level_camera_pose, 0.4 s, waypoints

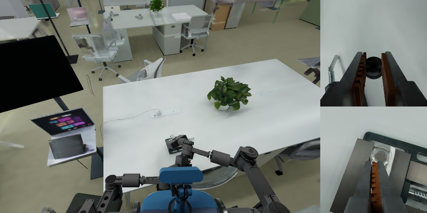R 86 1060 573, -31 82 48, 84 0 55, 0. L 206 1054 408, 65 60 47, -12 69 -71, 12. Camera 1137, 0 75 67, 100 0 0
R522765393469582548584500555000 L552763352565560547488569429012

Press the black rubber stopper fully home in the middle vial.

R523760390470586540586505551034 L550760352566555551476580445007
